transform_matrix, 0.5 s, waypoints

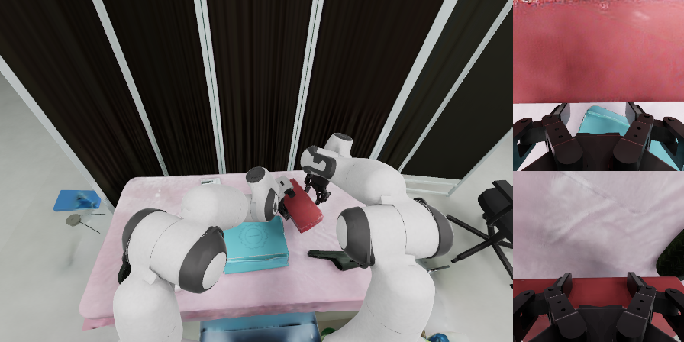R 587 -233 183, -12 21 -97, -91 -41 2, 68. L 531 -102 172, 16 -38 -91, -91 -41 1, 68. Camera -57 38 1090, 66 -2 -75, -3 -100 0
right matrix: 0.391 -0.913 -0.116 0.587 -0.889 -0.408 0.209 -0.233 -0.239 0.021 -0.971 0.183; gripper: 0.068
left matrix: 0.379 -0.912 0.157 0.531 -0.831 -0.410 -0.376 -0.102 0.407 0.012 -0.913 0.172; gripper: 0.068

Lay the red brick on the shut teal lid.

right matrix: 0.270 -0.960 -0.079 0.522 -0.927 -0.282 0.247 -0.145 -0.259 0.006 -0.966 0.183
left matrix: 0.260 -0.958 0.119 0.490 -0.869 -0.285 -0.405 -0.032 0.422 0.002 -0.906 0.184
